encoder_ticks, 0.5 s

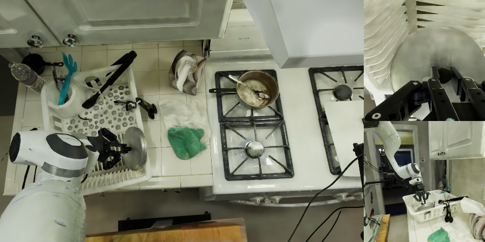R joints -6 4 32 -143 -45 126 142, 417 90 121, 9 -53 -84, 99 16 0, 22. Camera 254 -98 975, 28 -2 -96, -8 -100 0
1983,2098,2410,426,1538,3479,3667,22

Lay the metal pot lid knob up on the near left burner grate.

1978,2045,2409,411,1594,3488,3592,0
